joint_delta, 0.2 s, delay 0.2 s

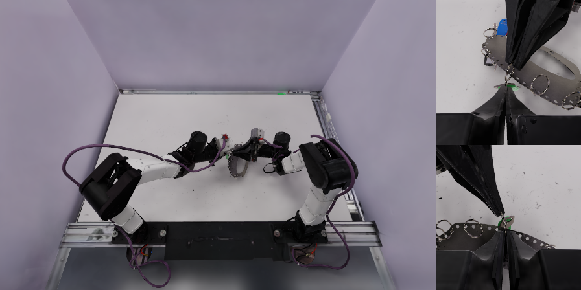R joints 13 107 32 66 -68 -8, 308 -70 100, 15 99 -6, 99 -15 -1, 2. L joints -42 95 45 24 20 21, 303 -26 104, 40 -81 -42, -92 -35 -19, 2. Camera -110 11 854, 52 -1 -86, -1 -100 0

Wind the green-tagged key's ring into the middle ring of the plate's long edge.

R498502500508500503498 L468488483523399450498
